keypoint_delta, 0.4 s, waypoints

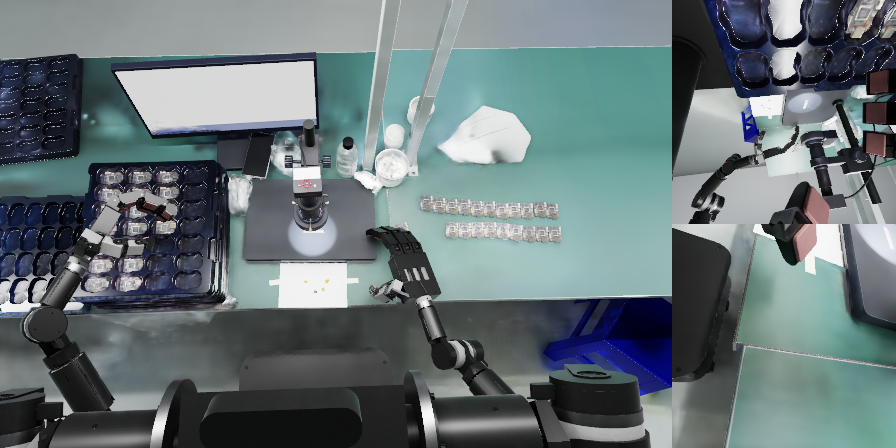R 140 1426 353, -94 15 30, 33 64 70, 117, tips -37 85 166, 68 209 226, 67 236 200, 63 257 170. L -422 1135 383, 87 -40 28, -16 -77 -61, 86, tips -26 -96 161, 0 -184 190, -5 -210 167, -5 -228 136. Camera 1466, 1 94 34, 100 -1 0

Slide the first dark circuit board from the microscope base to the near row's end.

R512502504499501500499501500t501500500m500500500r499500500 L500500500501504503499497498t501500500i500500500r500500500
